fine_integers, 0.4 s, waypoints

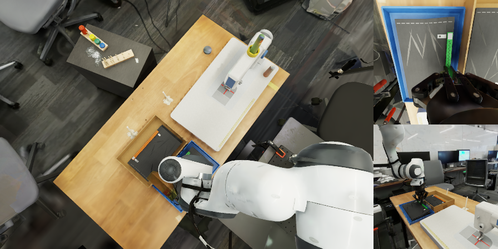R 476 276 48, 0 0 -100, 100 -1 0, 12. Camera 454 226 1007, 12 -14 -98, -76 -65 0
47612,27574,4753,-22274,-22115,23,1198

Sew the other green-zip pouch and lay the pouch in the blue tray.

47484,27578,4949,-22339,-22040,18,2607
